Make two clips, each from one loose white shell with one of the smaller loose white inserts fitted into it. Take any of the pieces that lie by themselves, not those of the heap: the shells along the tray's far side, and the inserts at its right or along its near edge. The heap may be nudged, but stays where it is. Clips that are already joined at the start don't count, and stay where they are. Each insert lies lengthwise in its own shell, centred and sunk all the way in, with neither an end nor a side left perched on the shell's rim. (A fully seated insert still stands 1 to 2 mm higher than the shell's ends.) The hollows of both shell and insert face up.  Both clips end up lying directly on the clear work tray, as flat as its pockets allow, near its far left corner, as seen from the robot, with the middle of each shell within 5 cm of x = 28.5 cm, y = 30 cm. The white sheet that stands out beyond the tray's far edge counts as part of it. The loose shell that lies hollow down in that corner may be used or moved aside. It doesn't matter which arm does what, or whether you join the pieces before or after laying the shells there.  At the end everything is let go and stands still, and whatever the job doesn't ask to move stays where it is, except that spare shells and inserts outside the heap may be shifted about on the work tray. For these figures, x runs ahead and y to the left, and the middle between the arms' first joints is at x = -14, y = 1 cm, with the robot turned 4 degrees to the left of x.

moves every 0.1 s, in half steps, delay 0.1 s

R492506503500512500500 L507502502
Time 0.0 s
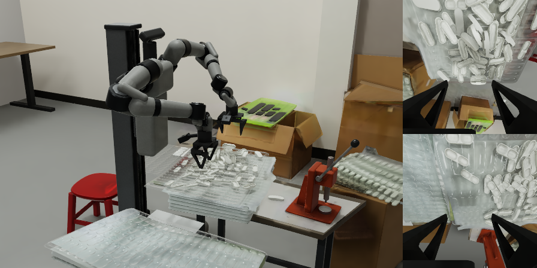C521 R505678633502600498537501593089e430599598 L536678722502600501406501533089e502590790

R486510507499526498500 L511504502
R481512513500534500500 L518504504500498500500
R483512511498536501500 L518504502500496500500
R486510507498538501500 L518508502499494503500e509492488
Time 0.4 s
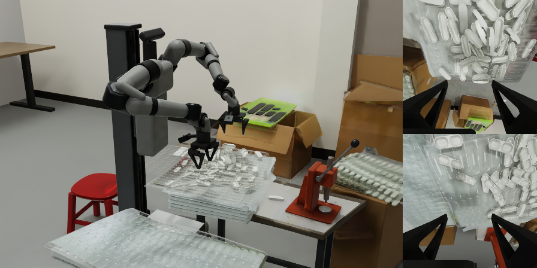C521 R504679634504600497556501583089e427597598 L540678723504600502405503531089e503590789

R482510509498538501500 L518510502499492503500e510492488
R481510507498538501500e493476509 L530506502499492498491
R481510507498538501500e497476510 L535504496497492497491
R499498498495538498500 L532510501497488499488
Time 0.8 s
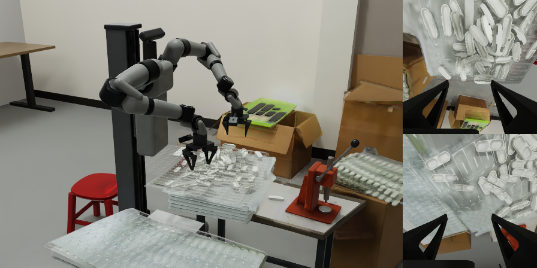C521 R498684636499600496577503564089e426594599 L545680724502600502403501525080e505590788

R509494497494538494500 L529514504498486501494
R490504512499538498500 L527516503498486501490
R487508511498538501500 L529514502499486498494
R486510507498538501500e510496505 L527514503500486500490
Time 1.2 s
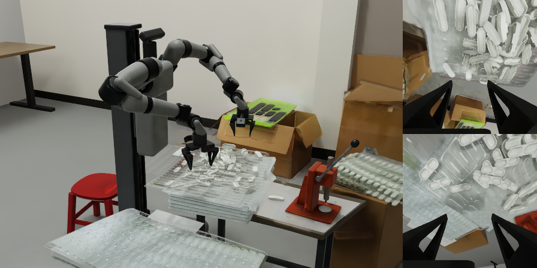C521 R499683634502600492592502540089e426593600 L551682725502600501401501515067e507593786

R489508510500538500500e515494505 L527514503498486501494
R505496502496538495500 L527516503498486501490
R509494501495538493500 L525518504500486500494
R490506514500536500500 L524518502500486500490
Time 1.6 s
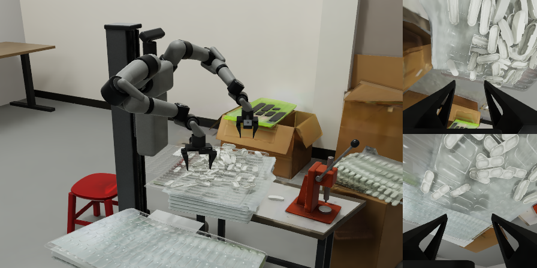C521 R498685634500599489599501513089e428595601 L556685727501600501400501505054e509597785

R489510517500536500500 L526516501497486499494
R490508514500538500500e529506504 L529518502497486499495
R487508516502538499500e532502505 L525520506500486500500
R503500503496538495500 L525524504500486500500
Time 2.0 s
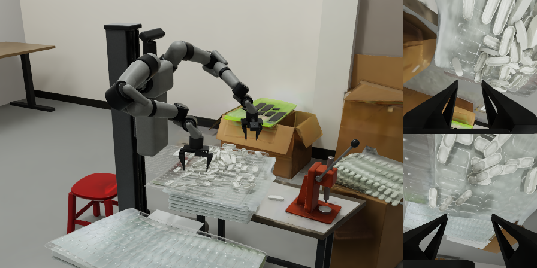C521 R494688637495599491599503485089e432599601 L562688728501600501400501495047e511601783

R505500502496538495500 L525522499498486501500
R494508513500538500500 L523524500498488501500
R490510514502538499500 L522526501500488500500
R493510515501536497500e522538503 L518526502499490498500
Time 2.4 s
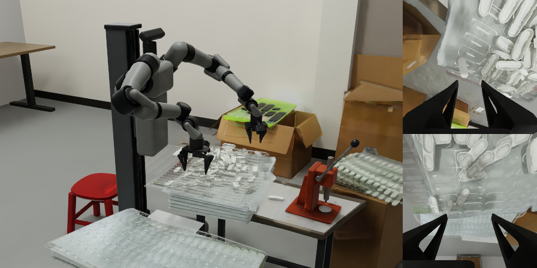C521 R495688636496599488591499458089e437604601 L567693729501600501401501486047e513605781

R488512515502538499500e520544503 L517524500497492499500
R491510512500538500500 L513522500
R491512510500538500500 L510522498
R488514509498540501500 L507520495
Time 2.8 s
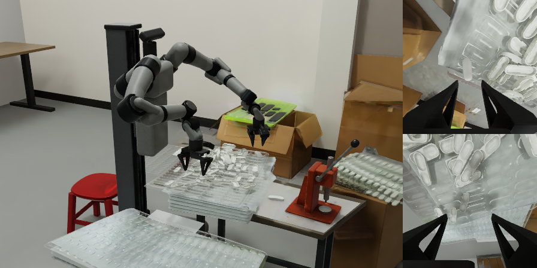C521 R493691639494599490579498438089e441610601 L569697730500600500402500482047e514609779

R491510503496548499500e529496502 L507518495
R490514508498540501500e552422515 L508512497
R498510507497534499500 L508508497
R519496487491528493500e568380535 L508504497
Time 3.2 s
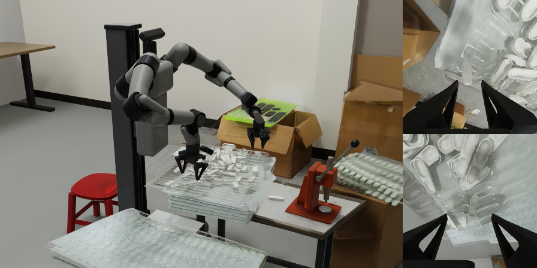C521 R488697641488599494565503424089e447604603 L569700730500600500402500482047e514611778

R527490482490512491500e550412531 L508504497
R523490498495500493500 L508502497
R510502509 L507506495
R495510504 L506508498
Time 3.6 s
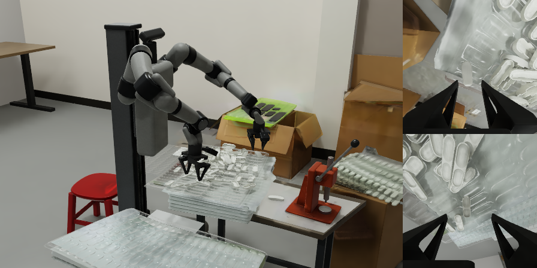C521 R491696639493599489561495421089e455592607 L570701730500600500402500482047e514611778

R498510505 L505510496
R498508505 L505508496
R496504506 L506502498
R498500505e506490506 L506500498
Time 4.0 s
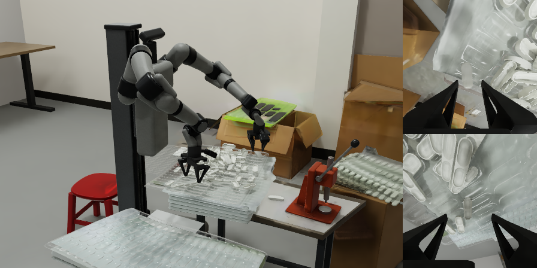C521 R491698639493599488561495421089e456592608 L570703730500600500402500482047e514612778

R497500503e504488505 L508498497
L506498498
R499498504 L506498498
R495500504 L504498499
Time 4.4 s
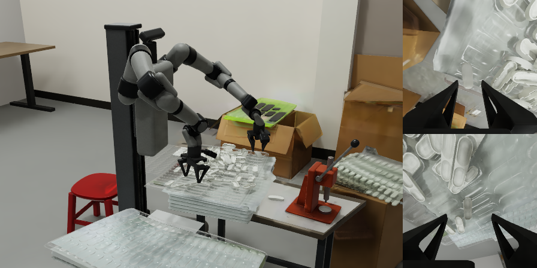C521 R491698639493599488561495421089e456591609 L570703729500600500402500482047e514612778

R497498503
hold
hold
hold
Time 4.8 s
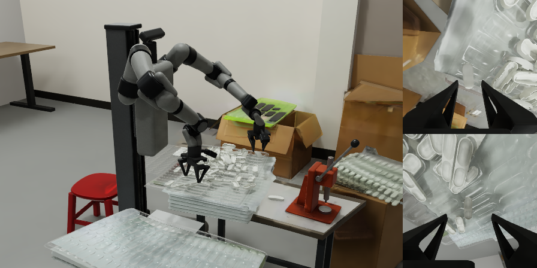C521 R491697639493599489561496421089e456591609 L570703729501600500402501482046e514612778

hold
hold
R496504501504500501460 L504508499500494500493
R496508501506500498460 L506516498502488499493
R497514497505500496460 L499522498501490502500
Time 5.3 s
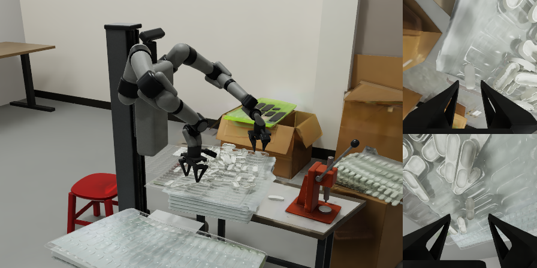C521 R491698640493599492561498421055e456590609 L572703729503600500402503479039e515613777

R494518496505500496479 L493524498499494504500
R494516496504500499495e501496504 L494516500
R494514496e506496506 L496508499
R503510490 L495506498
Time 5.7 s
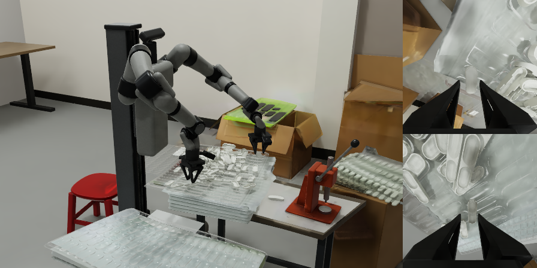C521 R488701639493600495560500420034e455590608 L572706730502600501403502477039e515616776

R508508499 L495506498
R504510499 L496506499
R503510497 L497504499
R501512497 L497502499
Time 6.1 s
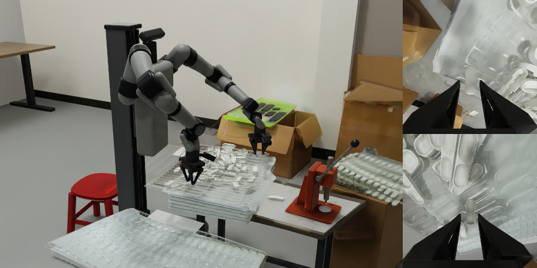C521 R489702639493600495560500420034e456591609 L572707730501600501403502477039e515616776

R503510497 L497502497
R505506496 L497502497
R505504496e506494504 L497502497
R505502496e506492504
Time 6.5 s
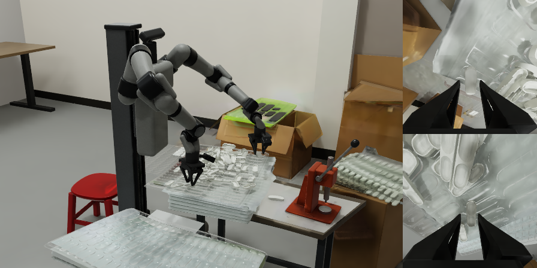C521 R489704639494600495560500420034e456591609 L572707729501600501403501477039e515616776

R502500495
R506498498
hold
hold
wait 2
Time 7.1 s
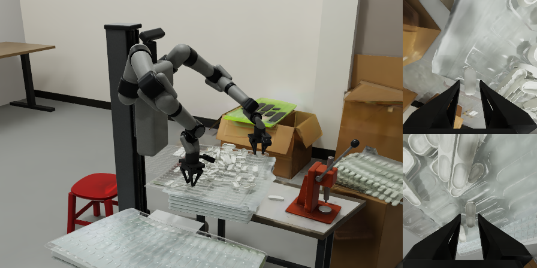C521 R490704639494600494561499420034e457591609 L571707729501600500403501476039e515616776

hold
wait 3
R499502498 L498502501
R501504497 L499504503
R499504498502500499477 L498504501500500500476
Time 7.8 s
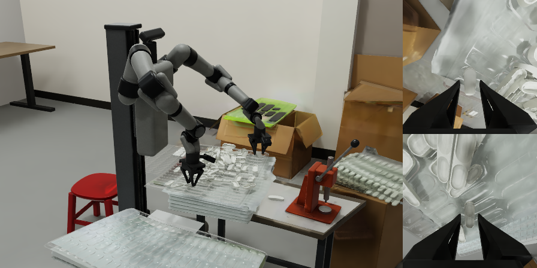C521 R490704638494600494560499420034e457591609 L571707729501600500403501476039e515617776

R500502500502498499477 L501500502499500498476
R498502501500498500487 L501500502499500498487
L500500500500500500494
R499500498500500500495 L497500499500502500494
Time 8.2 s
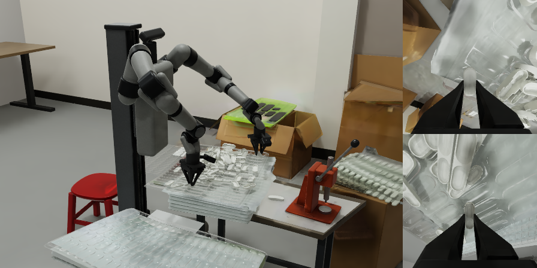C521 R490704639494600496560500420018e457591609 L571708729501600500403501476023e515617776

R499500498500500500494 L498500501500502500494
R499500498500498500494
R500500500500498500494
R498492501500500500504 L499490503
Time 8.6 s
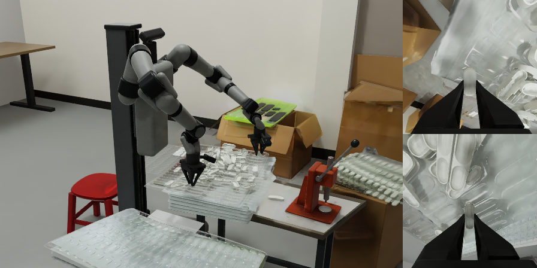C521 R490704639495600495561500421018e457590609 L571708729501600500403501476023e515617776

R498482501 L500482500
R511462500 L499470496502498499490
R520450497502500499500 L496460489501494502490
R544452499504498499500 L490462472501492502504
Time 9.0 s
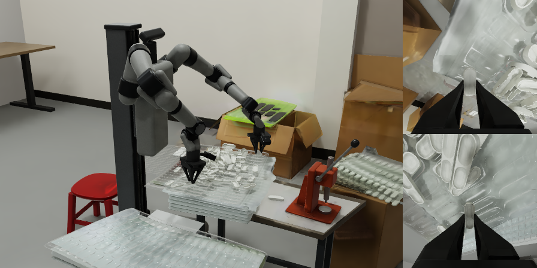C521 R491699639494600496562500421018e457587610 L570703728502600500403502476023e515615776

R566456499506496498500e516468515 L484472461499492503500
R564466496506496498500 L484480455498492501500
R571474497505494496500 L485488448497492499500
R574482499505492496500 L483498449499490498500
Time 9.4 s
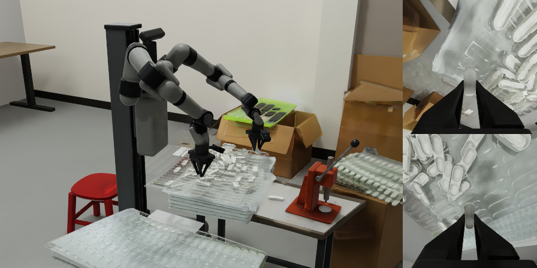C521 R503693639495600501563504423018e459583612 L568699722501600501405501469023e516617773

R578486499506492498500 L478508444499490503490
R553488500504496499500 L480508458499494503490
R555494499503496497500 L488510468498496501504
R565498502506494498500 L491518476500494500500e505516479
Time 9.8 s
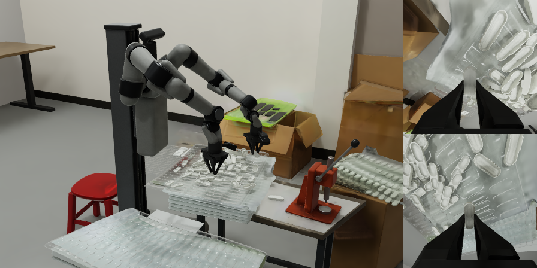C521 R514691638496600504566506425018e464583615 L564700714500600500406500465023e517622769

R585498501507494495500 L487524471500494500500e506520475
R557500509508494497500 L491516476
R544508510506496500500 L497514486
R547510506506496500500 L501516497
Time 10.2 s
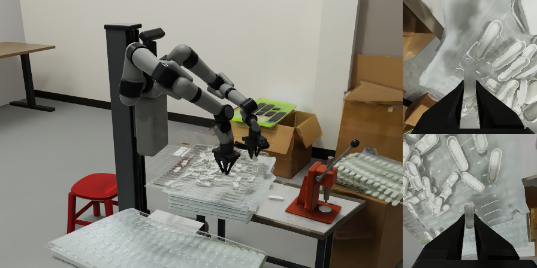C521 R526691638496600507568508427018e470585618 L562704709500600499407500464023e518625766

R555508504503496497500 L499518498
R544506510504496499500 L502512495
R529506511 L505508496499498498490e505492490
R524510506e510520503 L508506497499498498504e507486491
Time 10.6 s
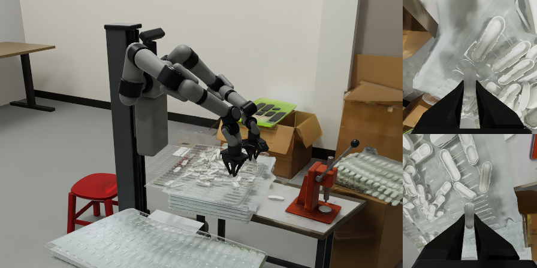C521 R534693637497600508570508429018e474588620 L561707709499600500407499462023e518626765

R519512506e508520499 L502504499
R512514504 L508500497
R509512501 L504502494499500498490
R511506500 L505502496
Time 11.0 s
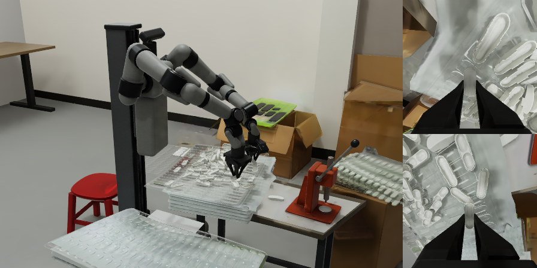C521 R537695638498600509570508429018e476591621 L561708709499600500407499462023e518625764

R511504502 L503502497500500500504e505488492
R512506504 L504502499e507484491
R513506502 L506500498
R508504504 L506500498
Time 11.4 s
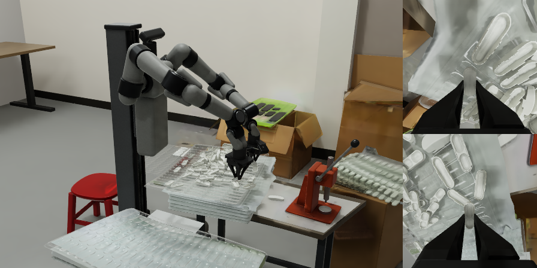C521 R538697638497600508570508429018e477592622 L561709709499600500408499462023e519623764

R506502504 L503500497
R506500504 L503500497
R505498502 L503500497501500497490
R504498501 L503500497501500497504
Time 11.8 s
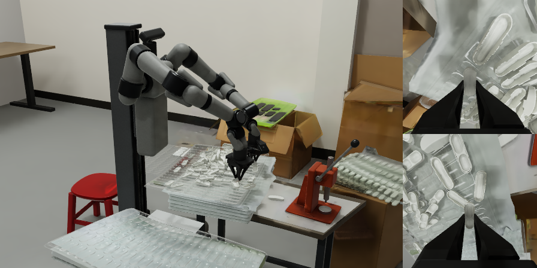C521 R539697638497600509570508429018e477592622 L562709709499600500408499462023e519623764

R504498501
hold
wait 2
R524504519501504497500 L500502500
R548508538501510497500 L500504500
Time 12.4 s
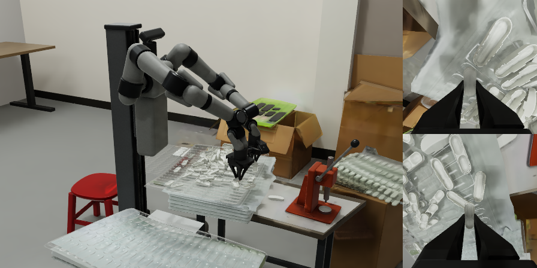C521 R541697638498600510569508428018e479594623 L562709709500600500407500462023e519623763

R540508539500508500500
R529518532 L500502500500500500514
R529526521 L501500502500500500511e505484496
R521520510 L501500502500500500507e505482496
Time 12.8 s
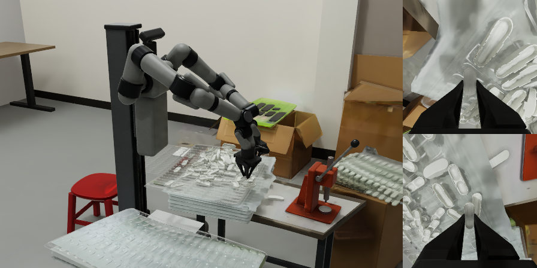C521 R549700644499600509567507426018e484598628 L561710709499600500408499462032e519623763

R508516505 L504494501
R505516502 L508486497
R503516497 L502486499
R503514497 L500484500
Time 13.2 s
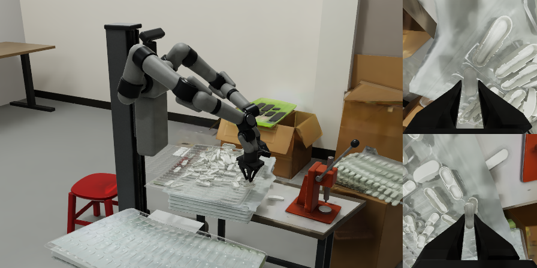C521 R550703644498600509566508426018e486601631 L562709708500600500407499462032e520621763

R503506503 L499482503
R503504503 L498480505e507470502
L500488506e506470498
L505488507502500499505
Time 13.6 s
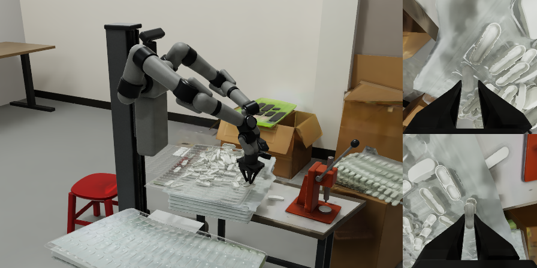C521 R551704644498600509566508426018e486602631 L561705707499600500407499463032e520619763

L503490508500500500505
L497490503
L495494504
L494494502
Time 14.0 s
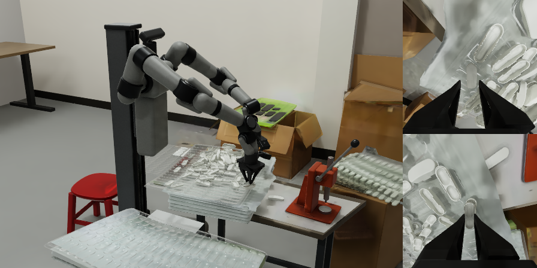C521 R551704644498600509567508426018e487602631 L563703708501600500407501463036e521616763

L492492503e504474499
L493490505e504470499
L502492506
L506496506
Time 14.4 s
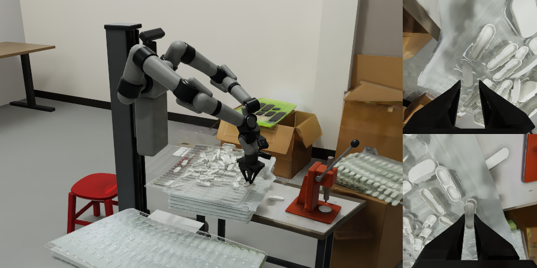C521 R551704644499600509567508426018e487602631 L562701707499600500407499464036e521614763

L500502506
L500502506
L500502506
L500502506
L498502505
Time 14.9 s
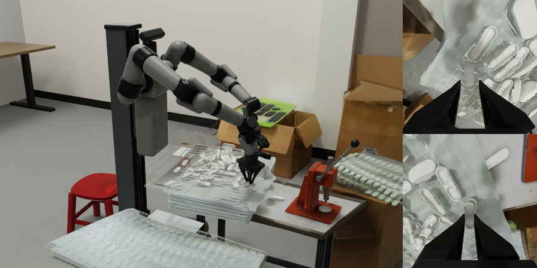C521 R551704644499600509567508426018e487602631 L562701708499600499407499463036e521613763

hold
hold
hold
hold
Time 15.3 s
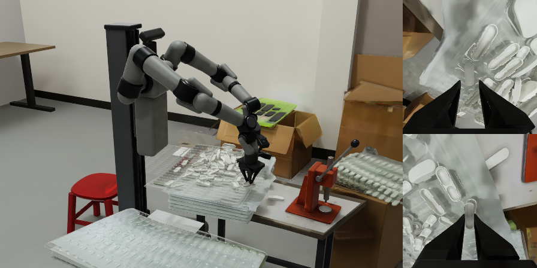C521 R551704644499600509567508426018e487602631 L562702708499600500407499463036e521613763

R499502498
hold
R497506499
R497506499
R499508498
R503506497
R501506497
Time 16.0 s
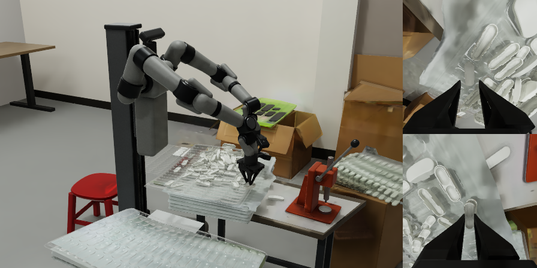C521 R551706643498600509567508426018e487603631 L562702708499600500407499463036e521613763

R502504499
R502504499
R502504499
R502504499
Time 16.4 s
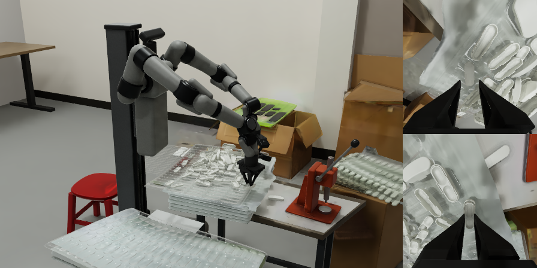C521 R551706643499600509567508426018e487603632 L562702708499600500407499463036e521613763

R502506499
R502504499
hold
R498504501
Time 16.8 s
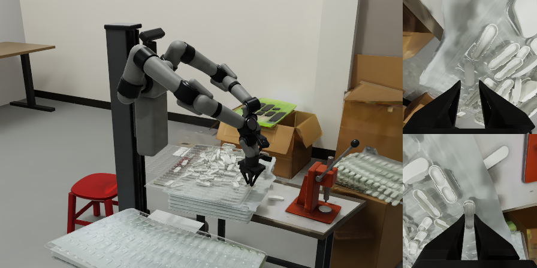C521 R552706643499600509567508426018e487603632 L562702708499600500407499463036e521613763

R496504501
R498504501
R498504501
R498502501
hold
R496502501
hold
R498500501
R498498501
R498498501500502500514
R501498502500500500512
R499498503500500500508
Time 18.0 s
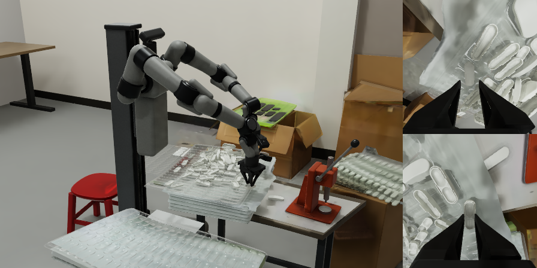C521 R552707644499600509567508426028e487604632 L562702708499600500407499463036e521613763

hold
hold
hold
R500490500
R500480500
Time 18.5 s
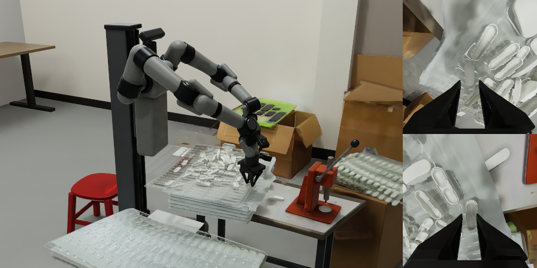C521 R552706644499600510567508426028e487603632 L562702708499600500407499463036e521613763

R495470498
R490464491 Le502486495
R477466483 Le504484492
R463470480494500500500 L504496499
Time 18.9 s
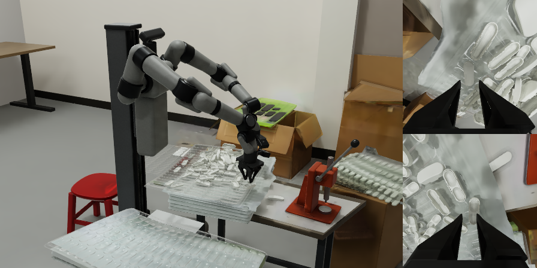C521 R549702646499599512567509427028e484600629 L561702709499600501407499462036e521611762

R446472479492500503500 L502482476499506498500
R442470481491500503500 L494476460498510501500
R435474479491500503505 L489474436496526501505
R432476478491500503505 L482480428497536503505
